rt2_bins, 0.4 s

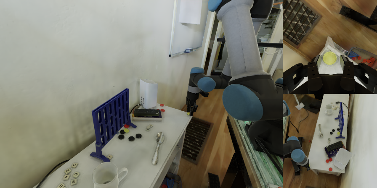R 293 -327 24, -1 1 -100, -42 91 1, 43. Camera 323 548 525, 32 -85 -42, -93 -36 1

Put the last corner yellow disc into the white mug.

0 128 128 127 128 128 128 127
